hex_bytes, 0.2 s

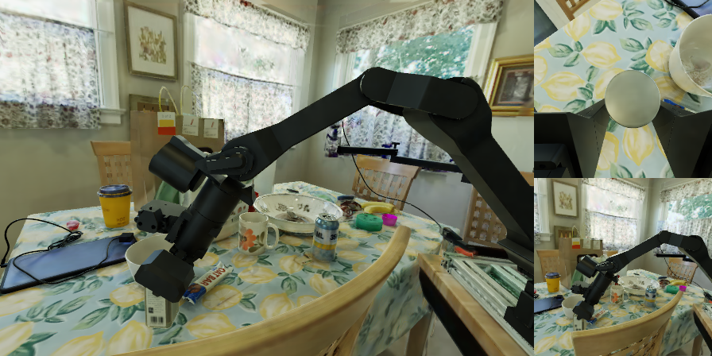R -147 256 345, -50 87 2, 4 0 100, 39. Camera 356, 1 21 98, 100 -7 0

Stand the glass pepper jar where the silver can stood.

7B9801871800800800989
